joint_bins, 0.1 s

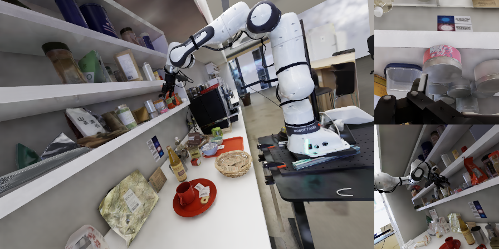R joints -7 -3 1 -102 6 135 -9, 684 -61 582, 59 1 -81, -1 100 1, 88. Camera 237 763 547, 41 -89 -20, -88 -32 -36

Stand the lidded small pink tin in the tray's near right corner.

128 128 128 128 127 127 129 255
